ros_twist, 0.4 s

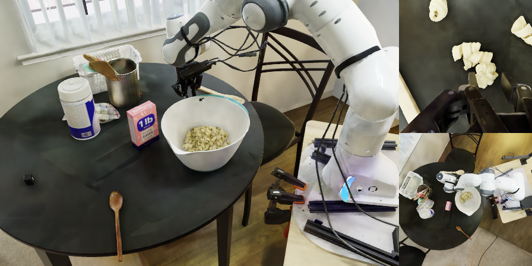R 602 -299 41, -14 -2 -99, 57 81 -10, 34. Camera 185 801 839, 25 -72 -64, -95 -32 0

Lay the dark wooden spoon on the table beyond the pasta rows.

twist: {linear: {x: 0.000, y: 0.128, z: 0.222}, angular: {x: 0.01, y: -0.06, z: -0.13}}
gripper: {position: 0.044}
